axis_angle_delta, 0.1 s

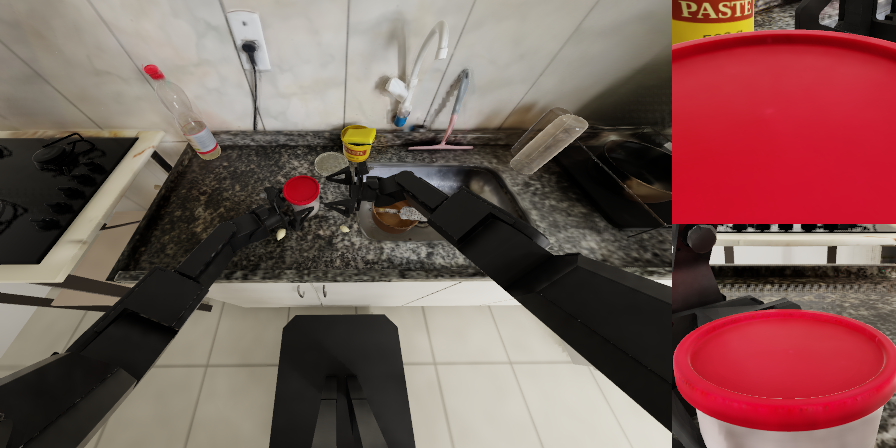R 580 41 88, 2 100 0, 100 -2 0, 98. L 579 126 47, 63 -77 -10, -77 -64 -1, 87. Base. Camera 219 24 520, 50 0 -87, -1 -100 0

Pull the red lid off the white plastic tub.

right position: 0.0 0.8 -0.1; rotation: -0.38 -0.54 -0.75 0.1; gripper: 9.9
left rotation: 0.11 0.99 -0.13 0.1; gripper: 4.7
base: 0.0 0.0 0.0
